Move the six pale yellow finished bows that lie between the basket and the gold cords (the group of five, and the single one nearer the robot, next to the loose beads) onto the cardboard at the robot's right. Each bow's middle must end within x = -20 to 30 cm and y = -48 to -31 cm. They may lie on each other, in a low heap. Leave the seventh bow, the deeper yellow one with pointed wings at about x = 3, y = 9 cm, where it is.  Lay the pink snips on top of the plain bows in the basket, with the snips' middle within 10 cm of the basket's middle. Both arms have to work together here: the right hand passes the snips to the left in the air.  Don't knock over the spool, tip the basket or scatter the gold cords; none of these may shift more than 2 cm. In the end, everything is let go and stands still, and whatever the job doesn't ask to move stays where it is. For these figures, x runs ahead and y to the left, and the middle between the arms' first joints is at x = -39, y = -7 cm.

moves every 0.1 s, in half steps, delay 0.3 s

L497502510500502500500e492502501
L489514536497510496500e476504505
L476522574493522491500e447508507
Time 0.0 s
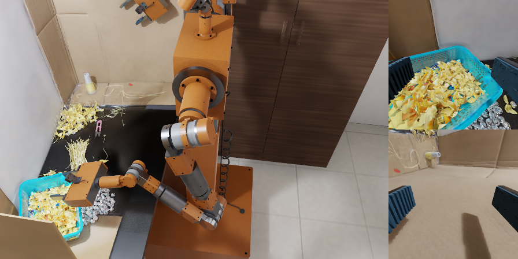C547 R427696605423563512438422507088e523583576 L379761422407534515516500599089e513775397

L467524612490532489500e417510509
L465522642485542492500e396508510
L470522666477552491500e377500513
L480520678469562492500e357490514
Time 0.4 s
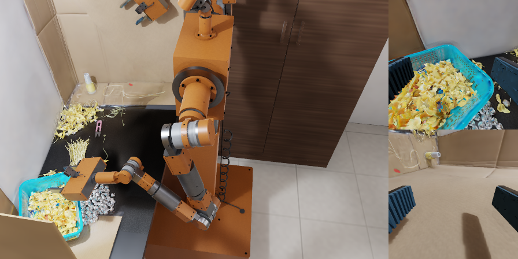C547 R427696605423563512438422507088e523583576 L374765438412540527531504595089e502776398

L494514678461570497500e345476515
L510516664454576500500e339460516
L523518638446580503500e335442517
L528520603438580506500e337424518
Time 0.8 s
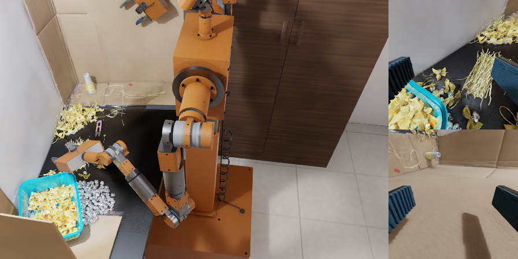C547 R427696605423563512438422507088e523583576 L371770475434554552571521568089e474773400

L527520561434580507500e343408518
L519516520432576507500e357396518
L507510481432568507500e373388515
L497500452434562505500e389384513
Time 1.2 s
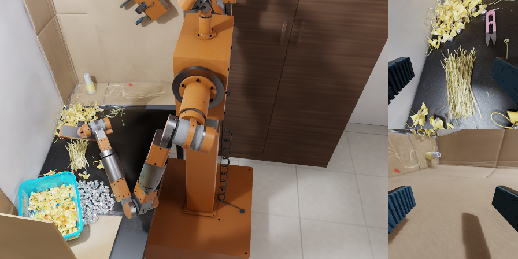C547 R427696605423563512438422507088e523583576 L378777498469581549591540491089e438755403

L484488429436554503500e407384511
L477476420443544500500e425390510
L477468422451536497500e443402508
L478466430459526498500e456418506
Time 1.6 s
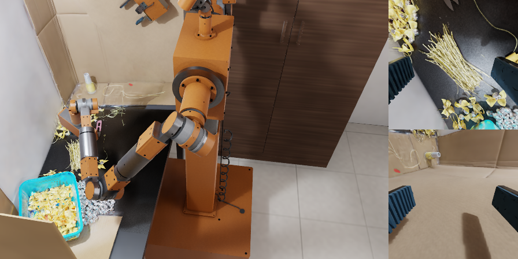C547 R427696605423563512438422507088e523583576 L378778488482596519576526440089e418736405

L483470448471518498500e473440506
L492482471484510498500e486466504
L499492492e494488503
hold
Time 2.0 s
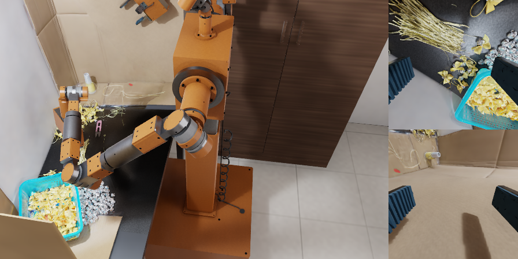C547 R427696605423563512438422507088e523583576 L374772473485599492561503421089e408719406

L503502504
L505502503
L503500504
hold
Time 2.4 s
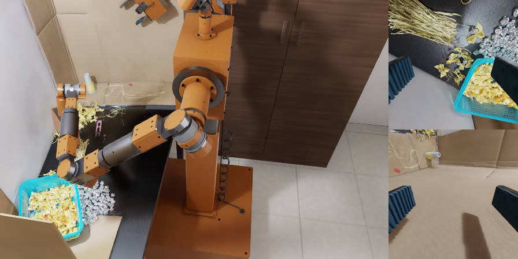C547 R427696605423563512438422507088e523583576 L373771471485598489560500420089e408719404

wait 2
L513530490505488495500e512524482
L538590467518460485500e537570444
L561632445523440479500e561600417
L557610448514452482500e557580432
L529550476505480491500e528536472
L505510495
hold
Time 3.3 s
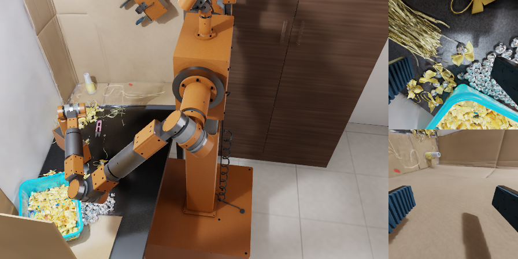C547 R427696605423563512438422507088e523583576 L383793462499600498583500444089e414729395

hold
hold
L500504500500500500468
L498508500500500500468
L498508502500500500477e519534520
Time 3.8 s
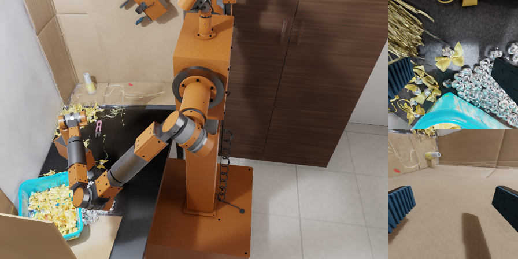C547 R427696605423563512438422507088e523583576 L384794461500600499584500446084e417733393

L498508502500500500490e526544527
L503512506
L501510504
L498508502e517524518
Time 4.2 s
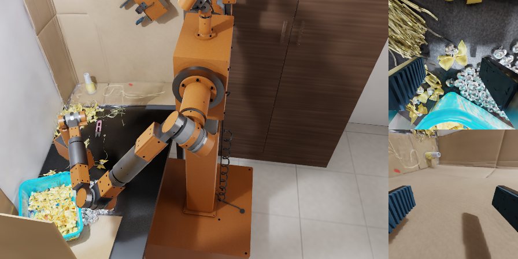C547 R427696605423563512438422507088e523583576 L383795462499600500584500446059e419736394

L496508503e519530522
L501510506
L500508502
L500508500
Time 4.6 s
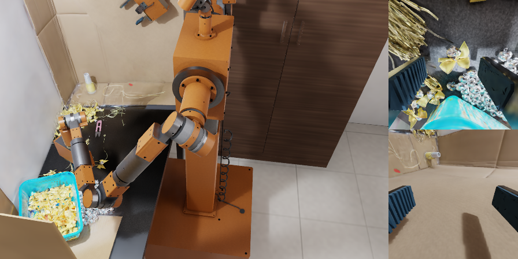C547 R427696605423563512438422507088e523583576 L383797463499600500584501446058e422741397

L500510500e514518514
L500510502e516522516
L503510504
L500506500
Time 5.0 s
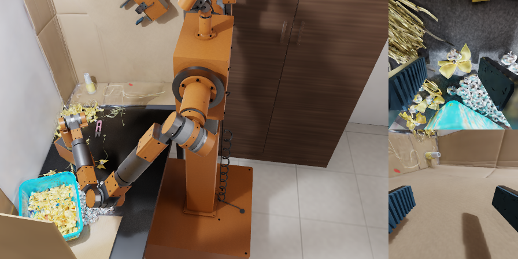C547 R427696605423563512438422507088e523583576 L382798462499600499584501446058e423743399

L500506500
L502508500
L502510500e512514511
L500510500e512514513
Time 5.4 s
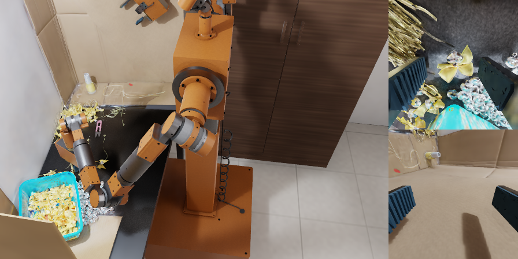C547 R427696605423563512438422507088e523583576 L382800463499600500584500446058e425745401

L503510504
L500506502
L500504500
L500506500
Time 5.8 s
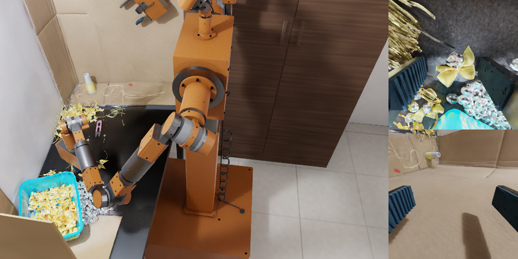C547 R427696605423563512438422507088e523583576 L383802463499600499584500446058e427747401

L500506500
L500506500
L500506500
L500506500
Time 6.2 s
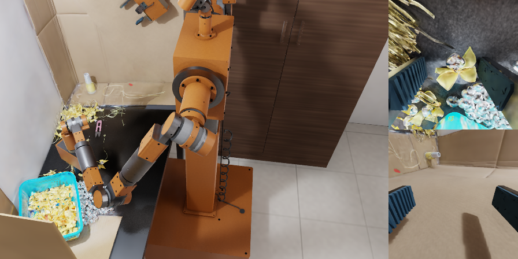C547 R427696605423563512438422507088e523583576 L382803463499600500584500446058e427747402

L500500500
L500500500
L500500500
L502498500
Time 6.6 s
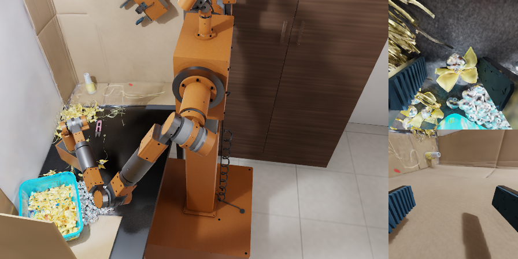C547 R427696605423563512438422507088e523583576 L382803463499600500584500446058e427748402

L502498500
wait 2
L500498500
hold
L498498500500500500494
L498500500500500500494
L500500500500500500487
L502500500500500500487
L500498500500500500487
L500498500500500500487
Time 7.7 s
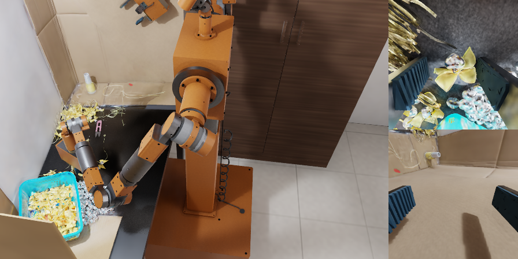C547 R427696605423563512438422507088e523583576 L382803463499600500584501446048e427748402

L500500500500500500494
L500502500500500500494
L500472502500500500494
L503444504500500500504
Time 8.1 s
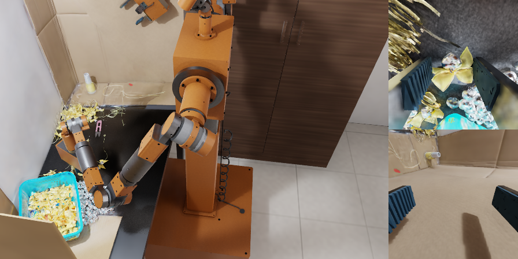C547 R427696605423563512438422507088e523583576 L382803463499600500584501446044e427747402

L508422527504498499500
L517410548508496497500
L521406562519492493500
L521408564527488490500
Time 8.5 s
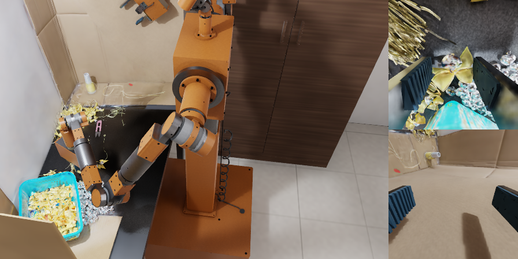C547 R427696605423563512438422507088e523583576 L384794464500600499584499447044e425745404

L520414560529488490500
L522418558529488492500
L512454531516492496500
L501488508
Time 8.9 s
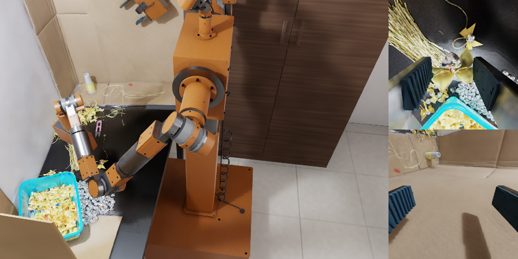C547 R427696605423563512438422507088e523583576 L389775477506598517588502453044e422743410

hold
hold
hold
L501502508e501500504
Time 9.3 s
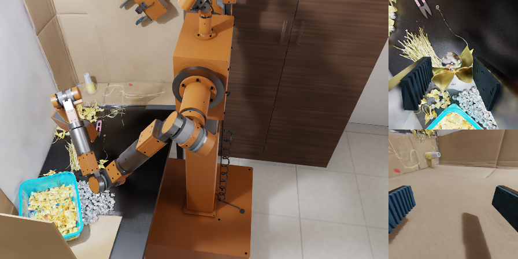C547 R427696605423563512438422507088e523583576 L390768482507597525590505456044e422742414

L502508528504498497500e502502512
L501518554509494495500e505506522
L501528579513490494500e508508531
L504536600513488494500e512510541
L508540618515486492500e515510550
L512542632519484491500e518510556
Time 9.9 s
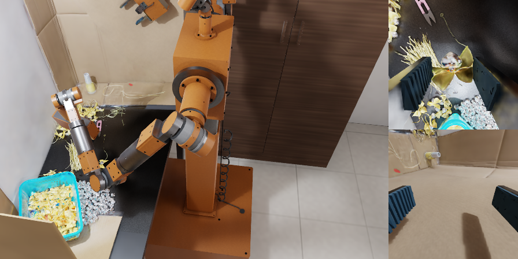C547 R427696605423563512438422507088e523583576 L390771492508595531592505461044e423743418

L515546641519484491500e522510560
L520548647519484491500e523508565
L525544650521482493500e527506567
L528542646519482493500e529504567
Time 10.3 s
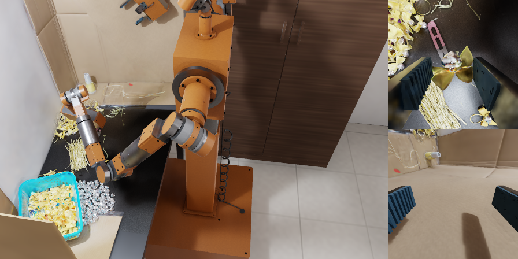C547 R427696605423563512438422507088e523583576 L391782524509588546597504475044e427745430

L532540643519482493500e530500569
L533532639520482495500e531498566
L536528626518486496500e531496564
L534520616518488496500e531494560
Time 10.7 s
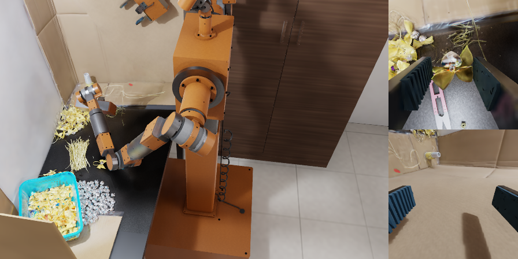C547 R427696605423563512438422507088e523583576 L395790551505580559599503488044e432746442

L535514604518488498500e530492554
L533510590516490500500e526494545
L528506575514492498500e524492539
L524500559510494499500e519492534
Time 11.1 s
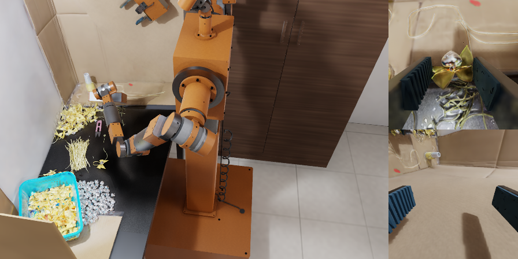C547 R427696605423563512438422507088e523583576 L402794576500571570600501499044e438745455

L520500542508496499500e515494524
L511500525e508498513
L505500509e503498504
L500500502
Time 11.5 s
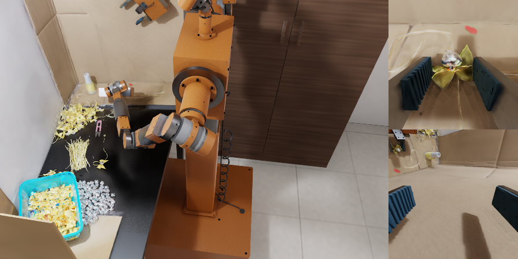C547 R427696605423563512438422507088e523583576 L407794590497565576600501503044e442744461

hold
hold
hold
hold
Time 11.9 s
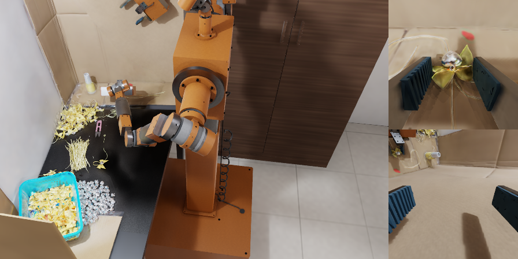C547 R427696605423563512438422507088e523583576 L407795591497565576600501504044e444743463

L500512500
L500524500
L502518500500500500514e519510505
L502504500500500500514e517510504
L504500499500500500508
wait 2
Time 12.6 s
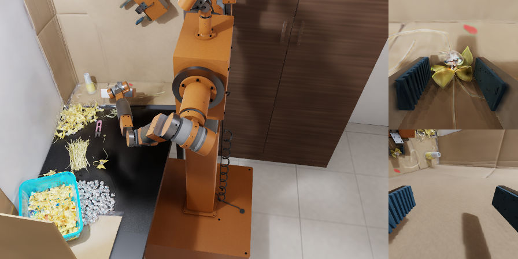C547 R427696605423563512438422507088e523583576 L407798591497565576600500504057e445744464

hold
L494476485
L488454469
L482430456484502502500
L480416446468504504500e463460509
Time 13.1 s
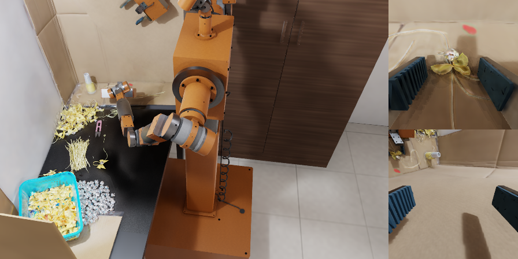C547 R427696605423563512438422507088e523583576 L408796590497565576600500503057e444744463

L475398449467506507500e457440524
L479398450466506505500
L475402451466506505500
L478408455468506504500
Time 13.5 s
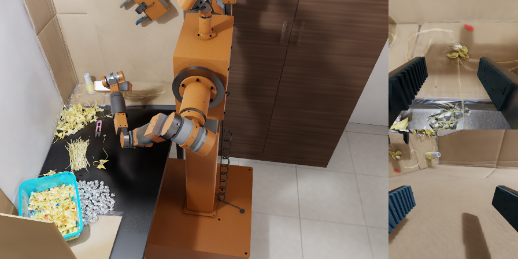C547 R427696605423563512438422507088e523583576 L403779576498581559600503500057e436735463

L487444478484502504500
L494482497
hold
hold
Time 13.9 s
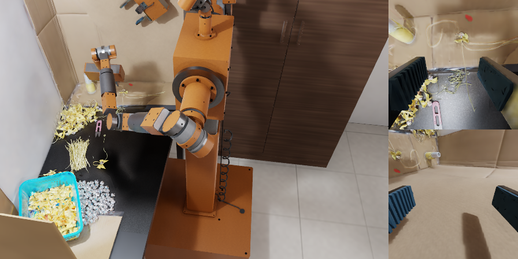C547 R427696605423563512438422507088e523583576 L400762570497589546600505496057e430724467

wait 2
L483512476498494498500e494508487
L439544411491476493500e483532452
L393582325480456487500e473558405
L366606248473438483500e471574365
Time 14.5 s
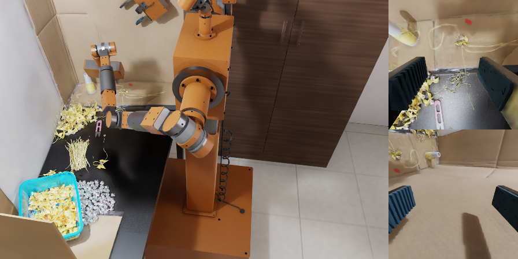C547 R427696605423563512438422507088e523583576 L400763569497589545600505497057e428725463

L367606195470426486500e480578337
L428560312481456493500e492546400
L445548308481458497500e500538399
L440548242475442495500e506544368
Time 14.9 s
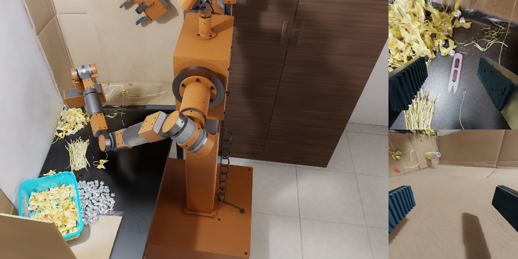C547 R427696605423563512438422507088e523583576 L373785515491597523590498543057e424737440

L447546231473442496500e510536365
L476520338484466500500e509518416
L494506438494488501500e506508467
L500502488
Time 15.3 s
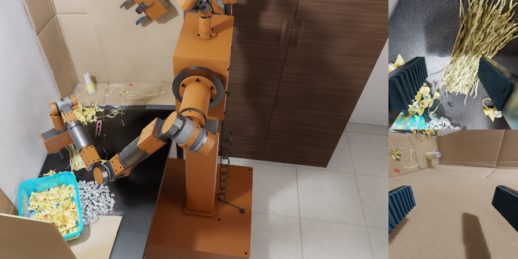C547 R427696605423563512438422507088e523583576 L363792472489599505571504570057e424744421

hold
hold
hold
L496510501500492500494
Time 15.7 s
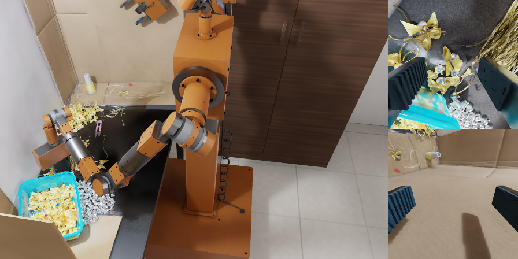C547 R427696605423563512438422507088e523583576 L362793464488599502567506574057e425746413

L494522501500486500494
L496524503500488500487
L498524500500492500489
L498524500500496500495
L498524500
L498522500
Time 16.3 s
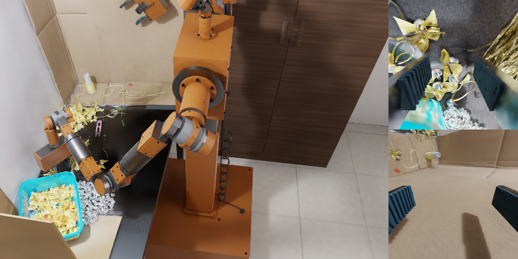C547 R427696605423563512438422507088e523583576 L361797465488599501561507579044e426747414

L498522500
L500512500500500500494
L500504500500500500494
L500502500500500500487
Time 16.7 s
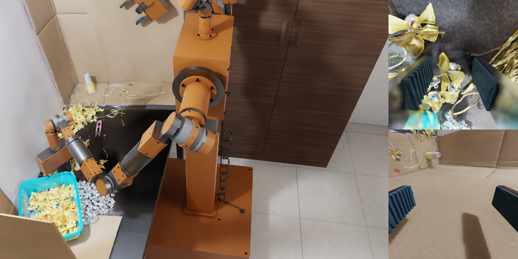C547 R427696605423563512438422507088e523583576 L360802465488599502560506580043e427748414

L500500500500502500487
L500500500500502500487
L500500500500500500487
L500500500500500500487
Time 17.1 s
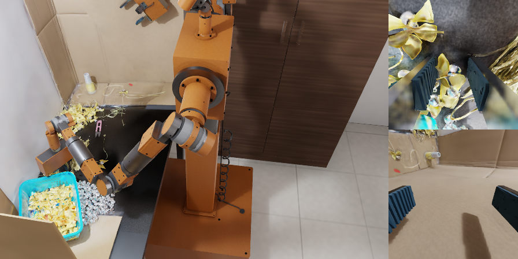C547 R427696605423563512438422507088e523583576 L360802465488599502561506579028e427748415

L500500502500500500494
L500500500500500500494
L504474501500500500494
L506450503500500500504
